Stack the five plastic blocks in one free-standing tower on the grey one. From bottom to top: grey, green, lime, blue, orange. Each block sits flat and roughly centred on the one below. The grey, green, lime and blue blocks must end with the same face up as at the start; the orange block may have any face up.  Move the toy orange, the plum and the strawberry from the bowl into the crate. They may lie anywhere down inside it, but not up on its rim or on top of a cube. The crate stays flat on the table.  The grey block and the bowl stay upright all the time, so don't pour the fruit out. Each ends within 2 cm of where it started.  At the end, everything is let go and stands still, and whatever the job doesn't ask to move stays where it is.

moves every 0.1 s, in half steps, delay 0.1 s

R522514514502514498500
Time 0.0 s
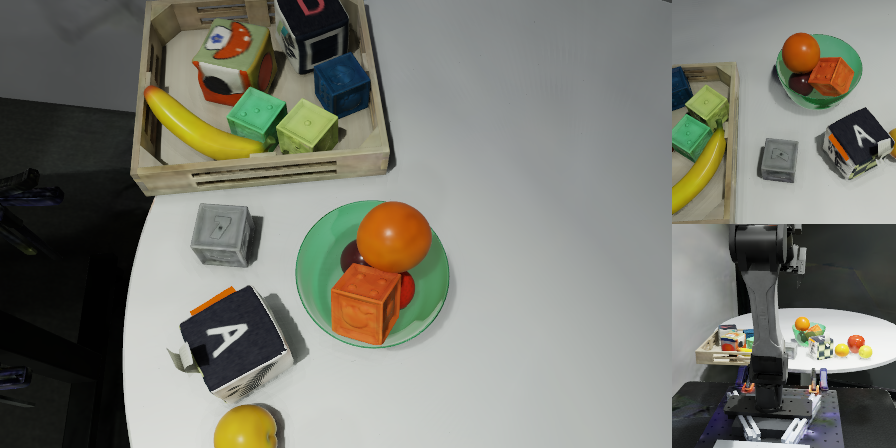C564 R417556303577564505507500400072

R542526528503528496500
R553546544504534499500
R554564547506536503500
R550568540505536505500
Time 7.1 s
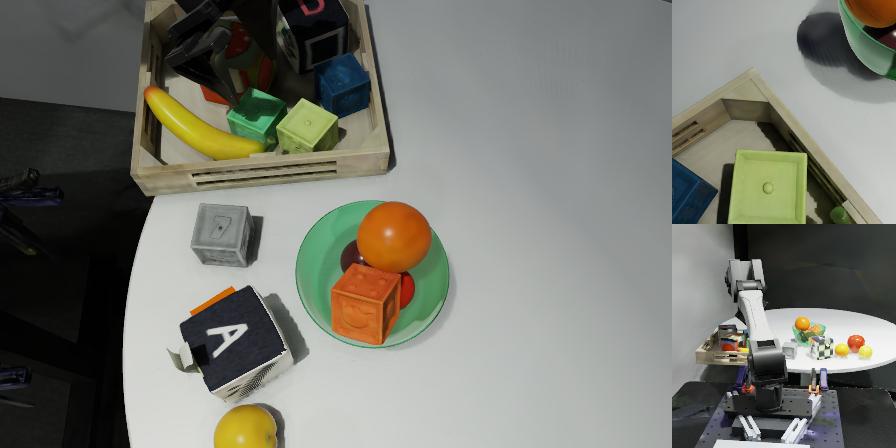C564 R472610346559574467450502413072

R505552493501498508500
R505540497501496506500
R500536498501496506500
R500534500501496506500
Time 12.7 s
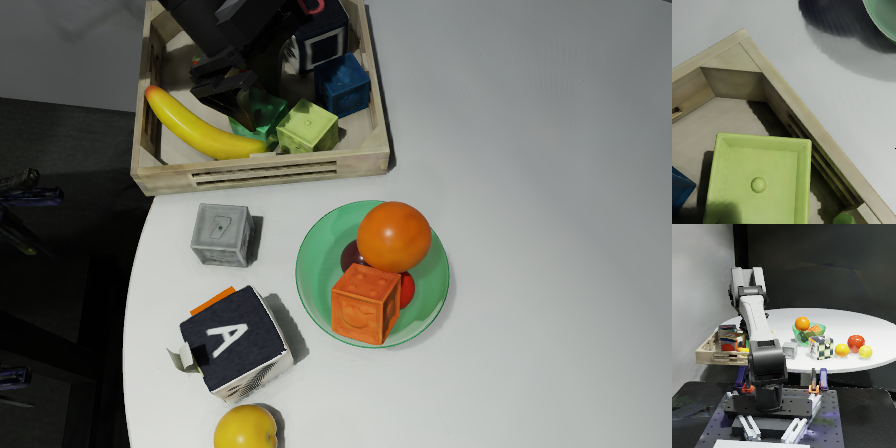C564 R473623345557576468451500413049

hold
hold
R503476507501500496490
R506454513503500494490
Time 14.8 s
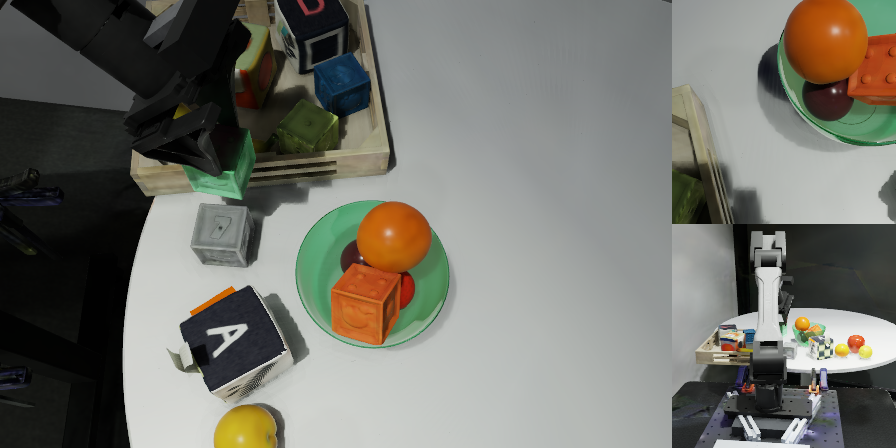C564 R467603317563577487480500402049

R504474466501478492490
R510468488502482490490
R513472496502484490490
R516474503502488488490
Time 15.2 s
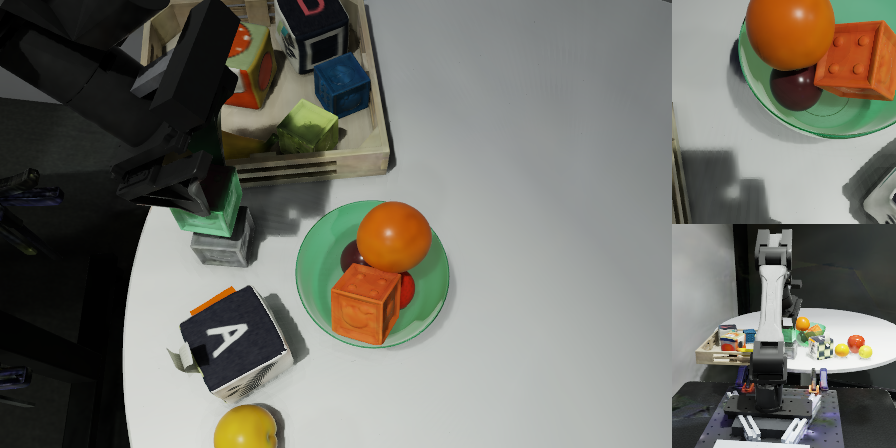C564 R465606309562578490486498401049

R514478503502488490490
R513478498502490490490
R515476497502492490490
R515478495504494491490
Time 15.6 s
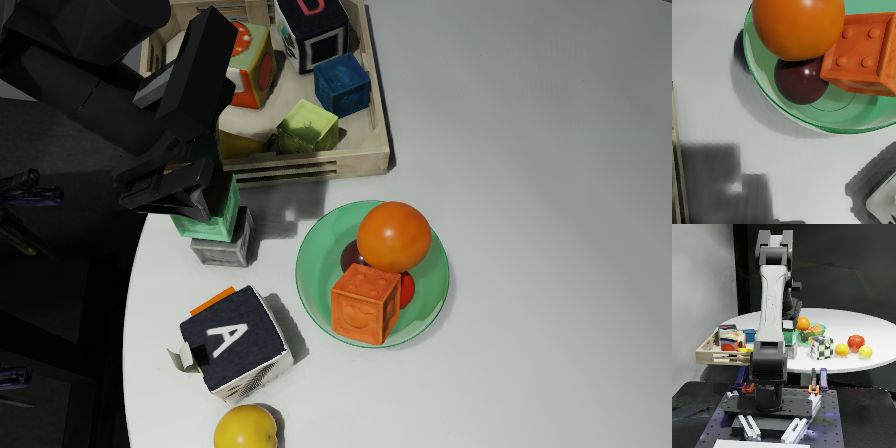C564 R464609309561579492489498401049

R515478497504494491490
R515480497502492490490
R514478501502494490490
R516472503502494490490
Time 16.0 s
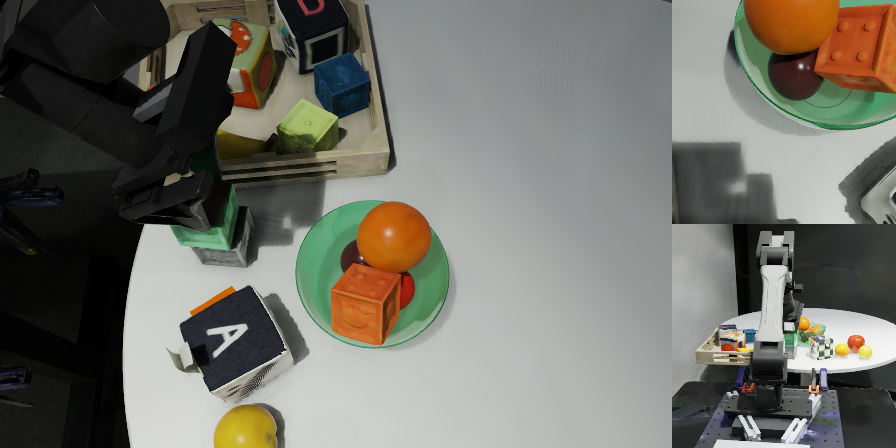C564 R464610308562578492490498401049

R513472505501494492490
R513472505503496492490
R513472505503496492490
R513472505503496492490
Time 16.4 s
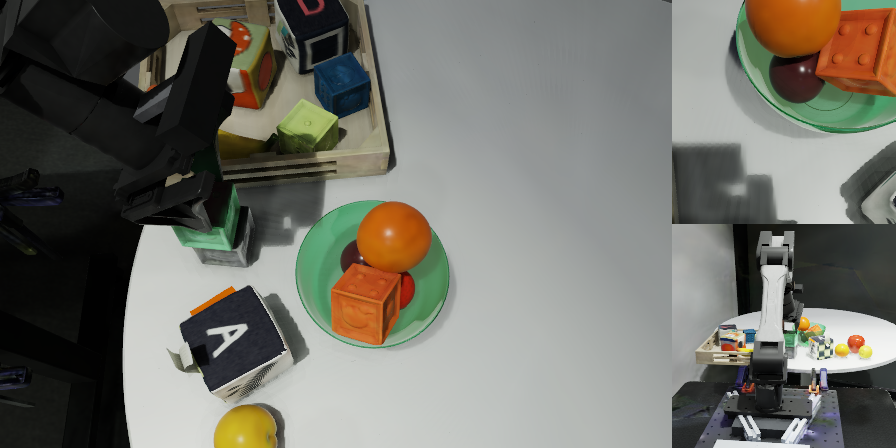C564 R464610308562578493491498400049

R513472505501496492490
R512474502501496492490
R512476502501498494490
R510482502
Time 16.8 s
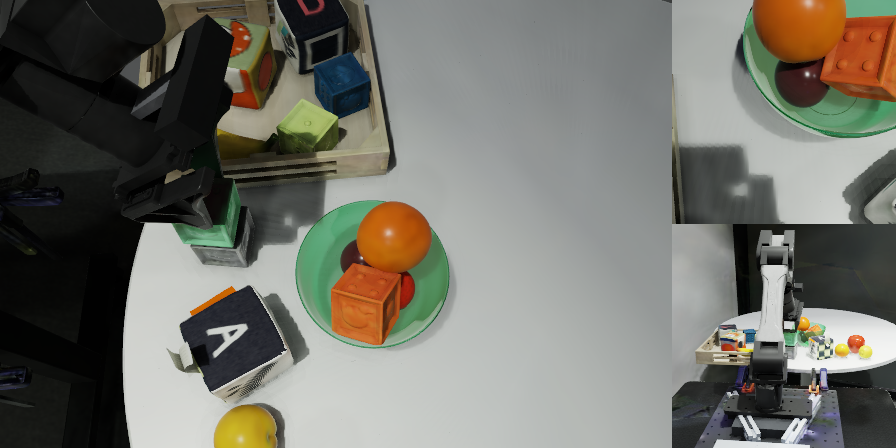C564 R465609308563577495493499400049

R506490499
R504496499
R502498498
hold
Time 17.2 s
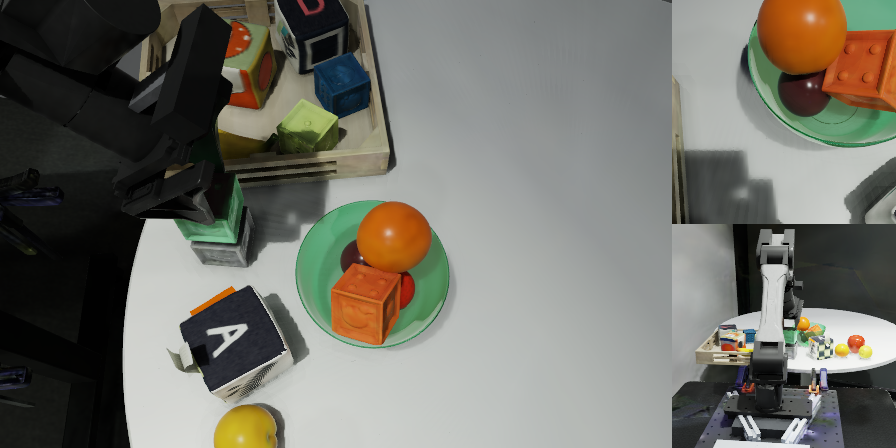C564 R466607308564576495493500400049

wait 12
R500508500500502500490
R502512500500502498490
R500518500
R498524500
R494530501500500502490
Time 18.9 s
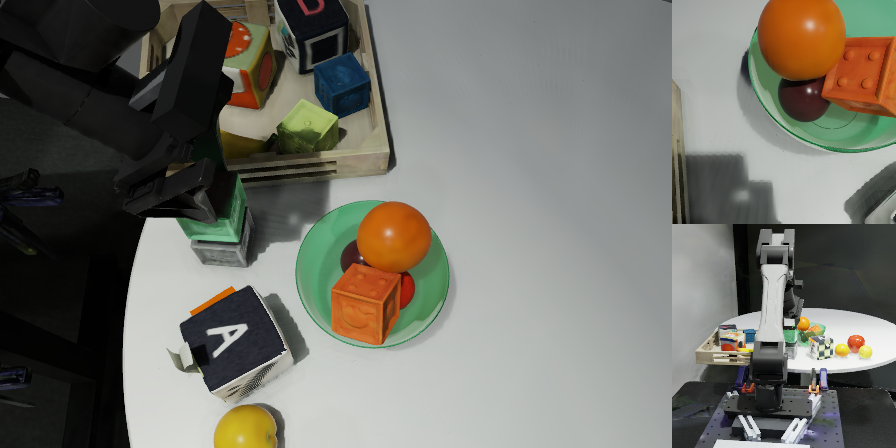C564 R466606308565576495493500400049

R492530501
R494528501
R494528501
R494528501
R494528501
R494528501
R494526501
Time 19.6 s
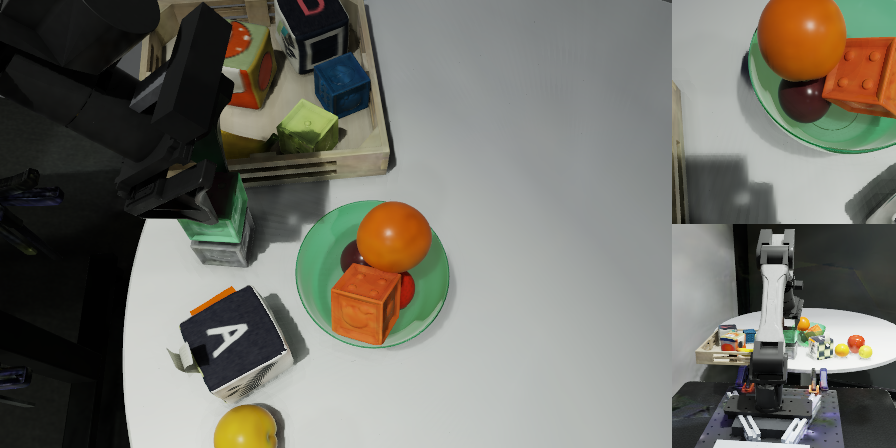C564 R466607308566575495493500400049

R494522499
R496518499
R498512500
R500506500
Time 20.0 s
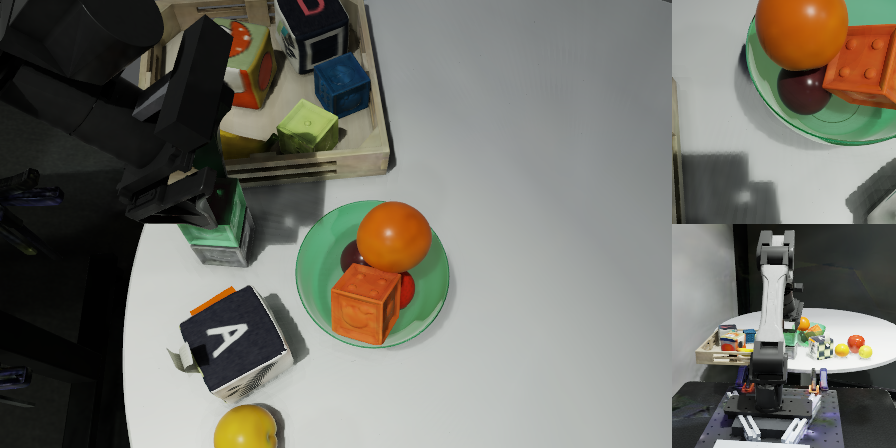C564 R465610308565576495493500400049

hold
hold
hold
R500498500500500500526
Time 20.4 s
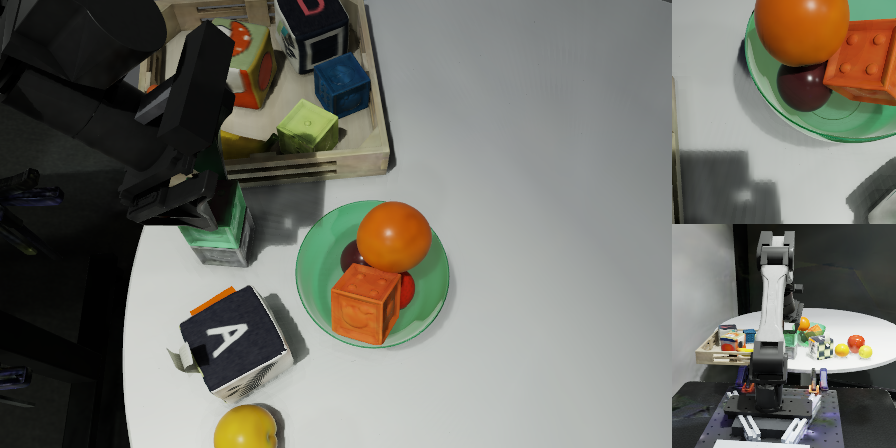C564 R465610308564576495493500400049

R500498500500500500526
R500498500500500500525
R500498500500500500506
hold
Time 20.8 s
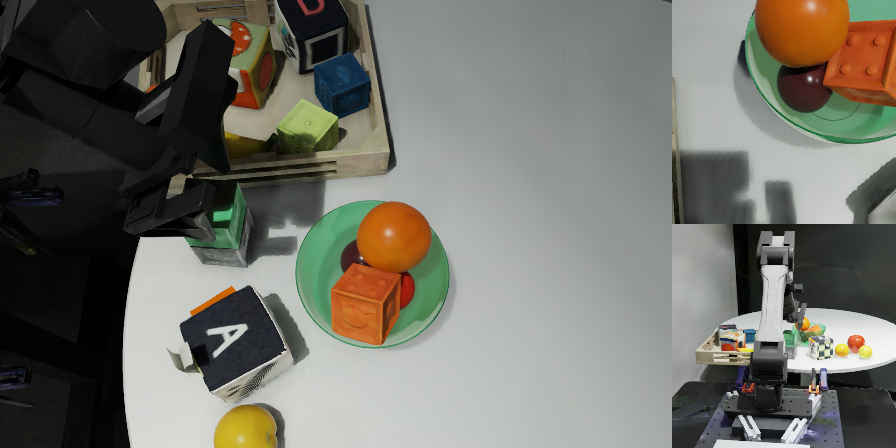C564 R466610308565576495493500400075

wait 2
R487454504
R474410507500498498500
R489400506503486486500
R512394502505474472500
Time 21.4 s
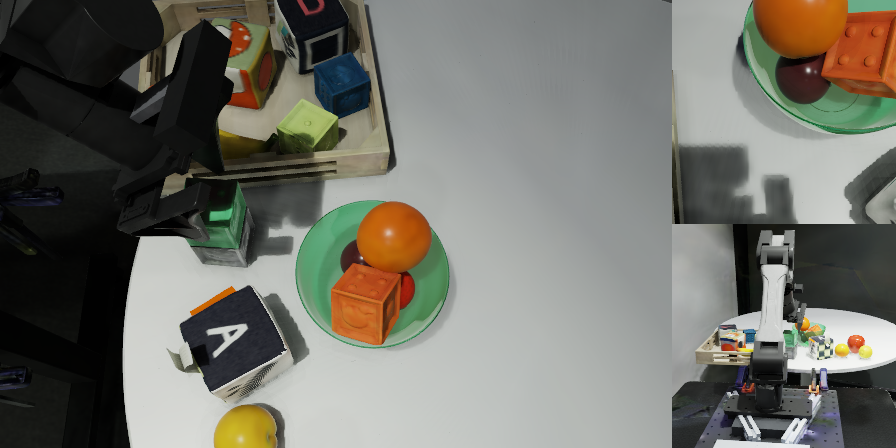C564 R464608308563577495493499400074

R533422496505462464500
R542462483505456464500
R544484473504452466500
R546482470505448464500
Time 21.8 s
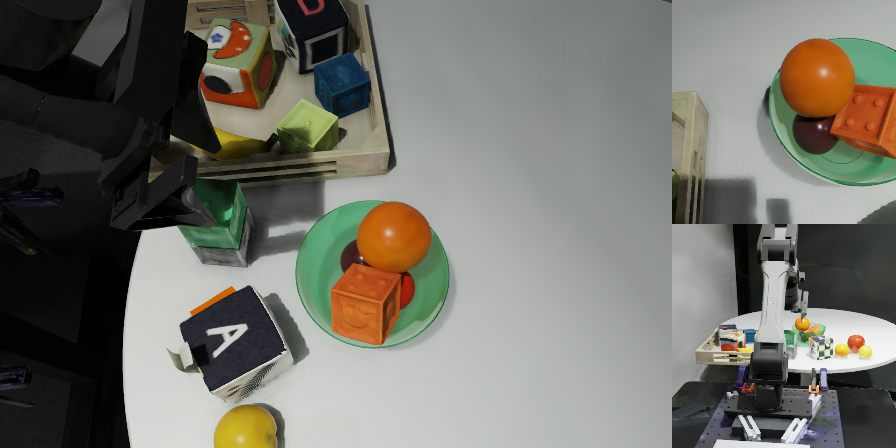C564 R468599306574567507508502400074

R554480471505446460500
R554490473506444458500
R546508472505446462500
R542516469504448466500
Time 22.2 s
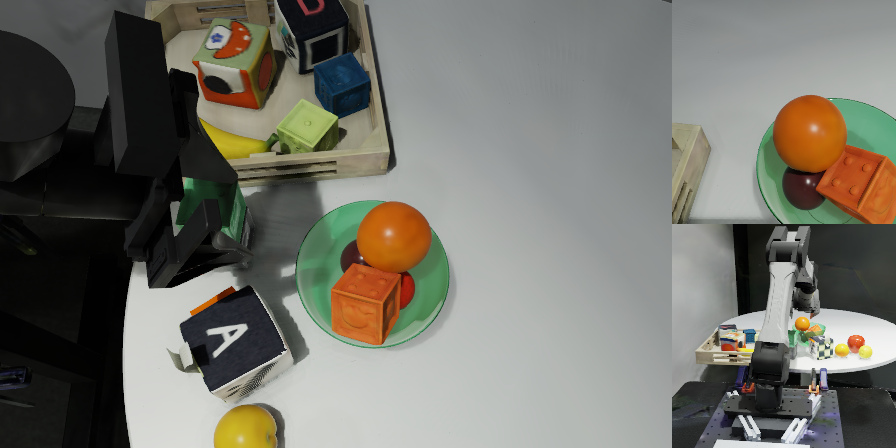C564 R475598297581553525528502404074

R540516473504452468500
R539506477504458470500
R535492484503466472500
R527482495500472476500
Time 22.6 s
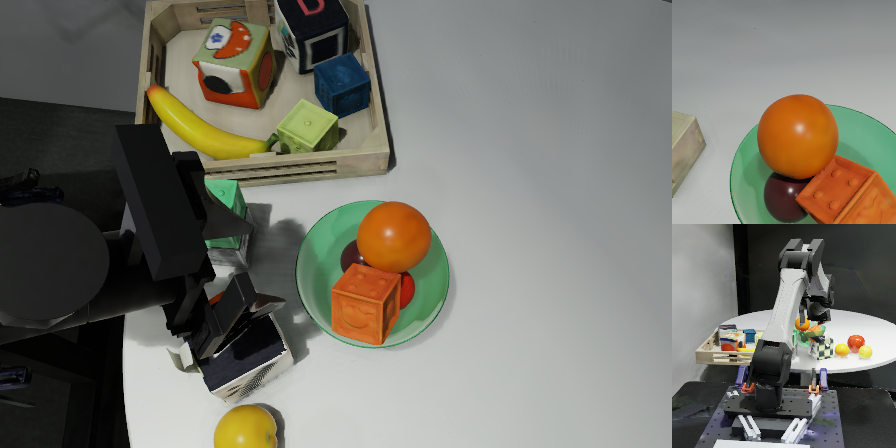C564 R479605289579544542545502411074

R525482498500478478500
R521488498501482482500
R520494493501486486500
R514498488500488488500
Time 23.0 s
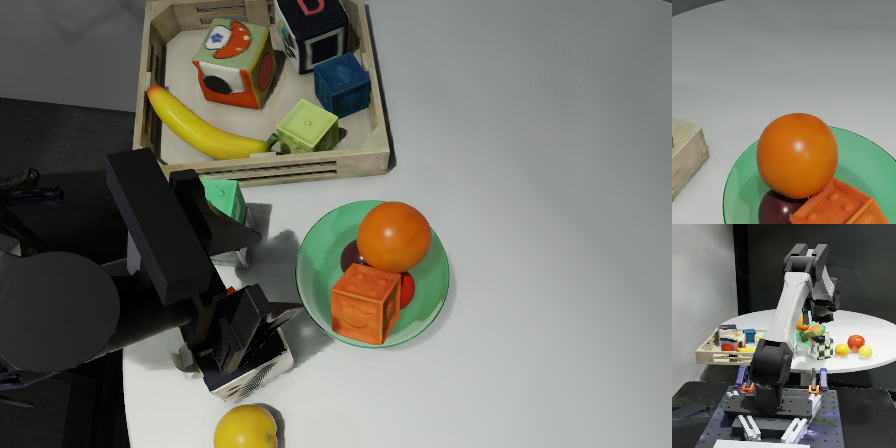C564 R482605288579537549553500415074

R514498488500490490500
R514496488500490490500
R516496489500490490500
R511494494500492490500
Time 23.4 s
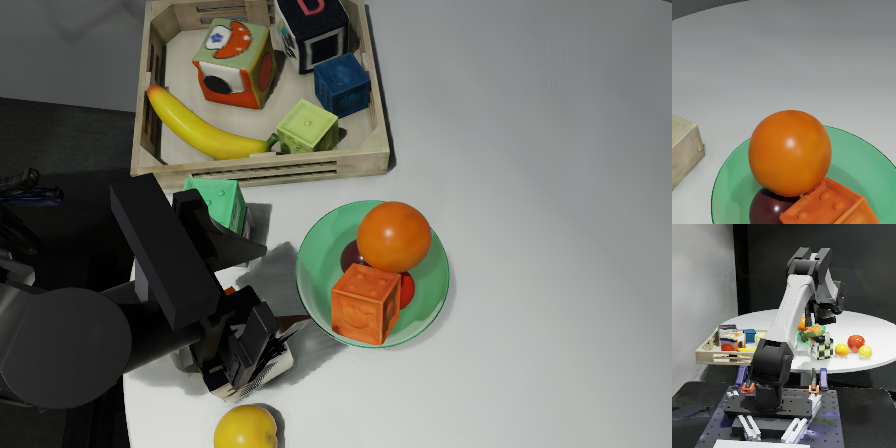C564 R483607286578535552556499417074

R509492498499492492500
R506492499499494494500
R506492501499494494500
R506492499
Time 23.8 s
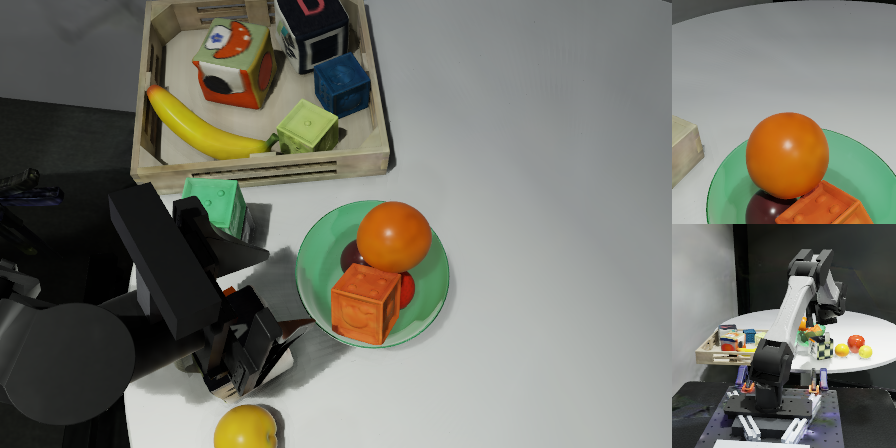C564 R484607285578534553557498418074

R506492499
R506494499
R504494499
hold
